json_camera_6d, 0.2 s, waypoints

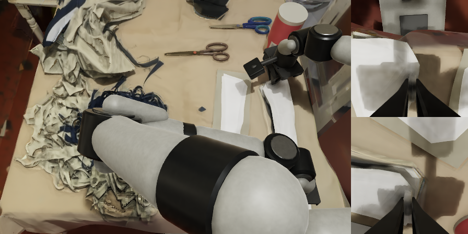R 284 -107 868, -1 49 87, -34 -82 45, 9. L 244 201 703, -4 59 81, -100 -4 -1, 8. Camera 755, 2 -47 -89
{"right": {"position": [0.284, -0.107, 0.868], "rotation": [-0.940, 0.294, -0.172, -0.340, -0.823, 0.455], "gripper": 0.009}, "left": {"position": [0.244, 0.201, 0.703], "rotation": [-0.024, 0.808, -0.589, -0.999, -0.040, -0.014], "gripper": 0.008}}

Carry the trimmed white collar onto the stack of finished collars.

{"right": {"position": [0.282, -0.102, 0.881], "rotation": [-0.938, 0.300, -0.173, -0.346, -0.828, 0.442], "gripper": 0.000}, "left": {"position": [0.247, 0.206, 0.716], "rotation": [-0.029, 0.814, -0.580, -0.999, -0.039, -0.005], "gripper": 0.000}}
